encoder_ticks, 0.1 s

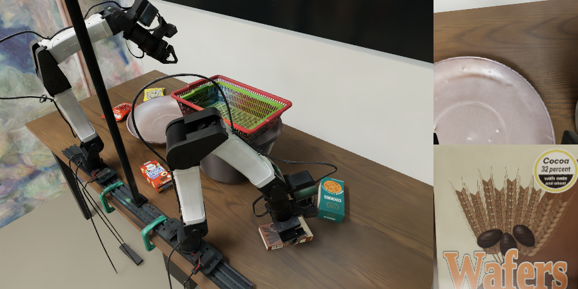R joints -41 86 39 -23 -2 -3, 225 -442 39, 27 -21 -94, -60 -80 0, 88. L joints -13 81 97 -60 -3 -3, 369 182 361, 72 -9 -69, -12 -99 0, 59. Camera -283 -571 759, 60 48 -64, 63 -77 1
1585,3028,2492,1787,2028,2010,88,1903,2967,3154,1365,2013,2011,59

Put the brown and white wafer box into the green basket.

1585,3043,2480,1808,2027,2005,89,1903,2967,3154,1365,2013,2011,60
